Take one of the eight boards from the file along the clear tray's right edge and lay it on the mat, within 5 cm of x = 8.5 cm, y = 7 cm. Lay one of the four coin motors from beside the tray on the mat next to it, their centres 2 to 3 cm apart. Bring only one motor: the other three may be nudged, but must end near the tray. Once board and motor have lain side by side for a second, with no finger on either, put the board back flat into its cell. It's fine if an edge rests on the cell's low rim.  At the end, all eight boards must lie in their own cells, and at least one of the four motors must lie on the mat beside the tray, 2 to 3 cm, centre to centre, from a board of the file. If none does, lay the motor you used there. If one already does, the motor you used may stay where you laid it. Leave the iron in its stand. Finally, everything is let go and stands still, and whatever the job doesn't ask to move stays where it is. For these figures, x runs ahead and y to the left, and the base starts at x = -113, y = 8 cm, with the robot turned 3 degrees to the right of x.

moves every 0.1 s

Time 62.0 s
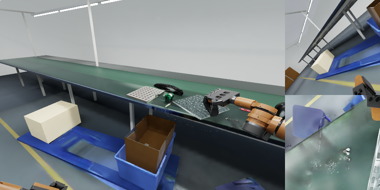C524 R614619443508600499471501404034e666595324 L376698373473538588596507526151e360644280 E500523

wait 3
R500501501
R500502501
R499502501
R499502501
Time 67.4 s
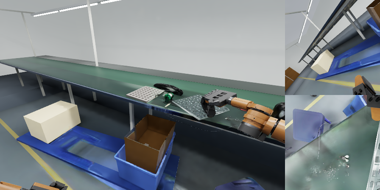C524 R610620442507600497470500405034e663597325 L376698373473538588596507526151e360644280 E500523

R501500498
R501498499
R501496501
R501497502
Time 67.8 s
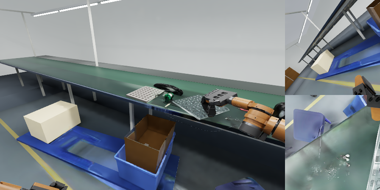C524 R610619442507600497470500405034e664597325 L376698373473538588596507526151e360644280 E500523

R501499503
R500500503e495504501
R500500503e495504501
R499500502
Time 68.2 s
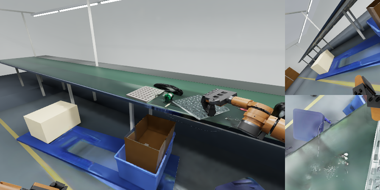C524 R610619443507600497469500405034e663597326 L376698373473538588596507526151e360644280 E500523

R500500502
R500500502
R501500502
R500501501
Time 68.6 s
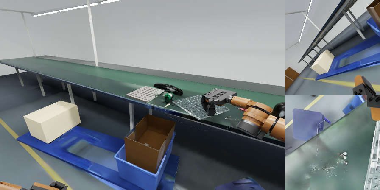C524 R610619444507600497470500405034e662597326 L376698373473538588596507526151e360644280 E500523

R500502500
R500502500
R500502501
R500502500
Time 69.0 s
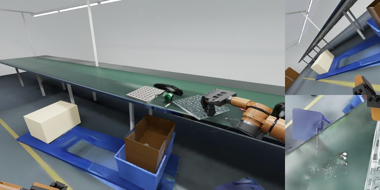C524 R610620444507600497469500405034e662597326 L376698373473538588596507526151e360644280 E500523

R500502500
hold
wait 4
R500499500
R500497500
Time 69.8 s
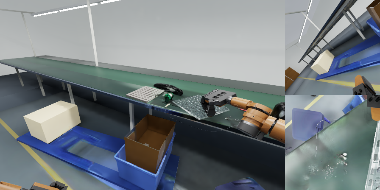C524 R610620444507600497470500405034e662597326 L376698373473538588596507526151e360644280 E500523

R500497499
R499498499
R499499499
R499500499
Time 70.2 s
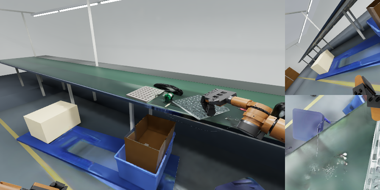C524 R610620444507600497470500405034e662597326 L376698373473538588596507526151e360644280 E500523

R499502499
R499502499
R500502500
R500502500
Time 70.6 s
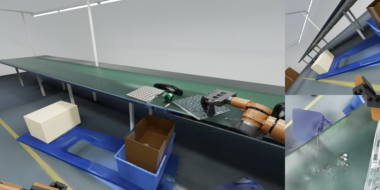C524 R610620444507600497470500405034e662598326 L376698373473538588596507526151e360644280 E500523

hold
hold
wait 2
R500498500
R501497501
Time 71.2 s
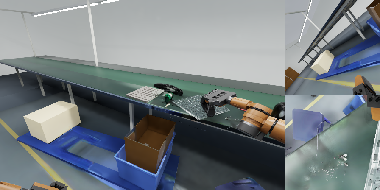C524 R610620444507600497470499405034e662598326 L376698373473538588596507526151e360644280 E500523

R501496501
R501495500
R500496499
R499498499
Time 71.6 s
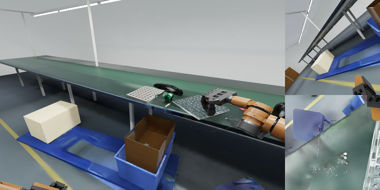C524 R610619444507600497470500405034e662597326 L376698373473538588596507526151e360644280 E500523

R498500499
R498501499
hold
R500501499
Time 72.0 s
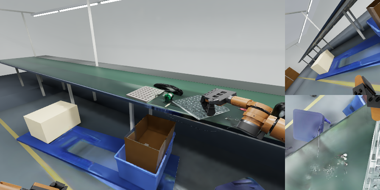C524 R609619443507600497470500405034e662597326 L376698373473538588596507526151e360644280 E500523

R500502499
R500502500
R500502500
R500502500
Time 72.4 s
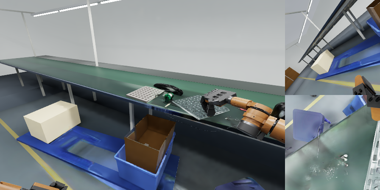C524 R609620443507600497470500405034e662598326 L376698373473538588596507526151e360644280 E500523

R500502500
R501502500
R501502500
hold
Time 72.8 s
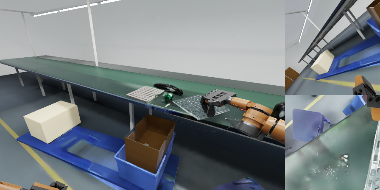C524 R610620443507600497470500405034e662598326 L376698373473538588596507526151e360644280 E500523

hold
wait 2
R500498500
R500496500
R499495499500505500500
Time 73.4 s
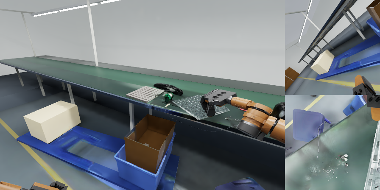C524 R610619443507600497468499405034e661598326 L376698373473538588596507526151e360644280 E500523

R498495498500510500500
R496497497500510501500
R496499496500509500500
R496500496500507500500
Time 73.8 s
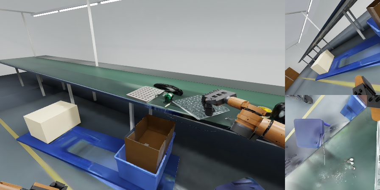C524 R609618442506600496454499411034e656601327 L376698373473538588596507526151e360644280 E500523

R497500498500504500500
R498501498500504500500
R498501498500505500500
R498501498500505500500
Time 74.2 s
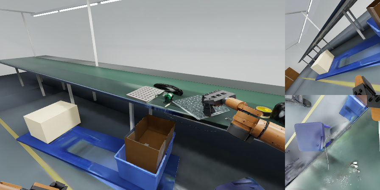C524 R608619441506600496447499415034e653603327 L376698373473538588596507526151e360644280 E500523

R498500499500503500500
R498501499e494506499
R500502500e496506498
R499503500
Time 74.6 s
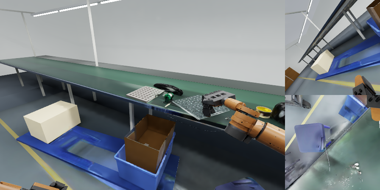C524 R608619441506600495446499416034e651605327 L376698373473538588596507526151e360644280 E500523

hold
R500502500
R500502500
R500502500
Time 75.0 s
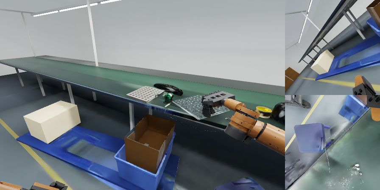C524 R608620441506600495446499416034e651605327 L376698373473538588596507526151e360644280 E500523

hold
hold
R500501501
R499501502
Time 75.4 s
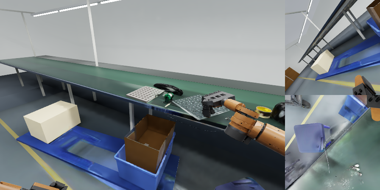C524 R608621441506600495446499416034e651605327 L376698373473538588596507526151e360644280 E500523

R499500502
R499500502
hold
hold
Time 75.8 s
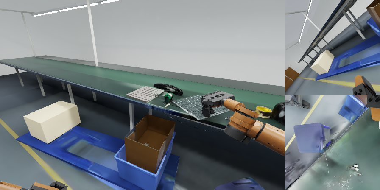C524 R608621442506600495446499416034e650605328 L376698373473538588596507526151e360644280 E500523

hold
hold
R499500501
R499500502
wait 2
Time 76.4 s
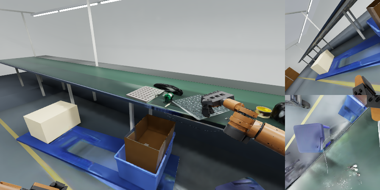C524 R607621442506600495446499416034e650605328 L376698373473538588596507526151e360644280 E500523

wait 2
R500498500
R500495500
R501494500
R502495500
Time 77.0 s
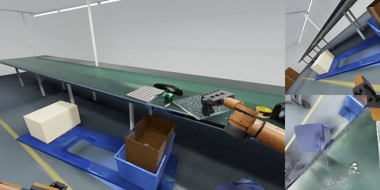C524 R607619442506600495446499416034e650604328 L376698373473538588596507526151e360644280 E500523

R504497501
R505499501
R505499501
R504499501
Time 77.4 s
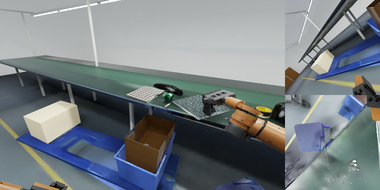C524 R609618442506600495446499416034e651604328 L376698373473538588596507526151e360644280 E500523

R503501500
R503502500
R503502501
R503501501
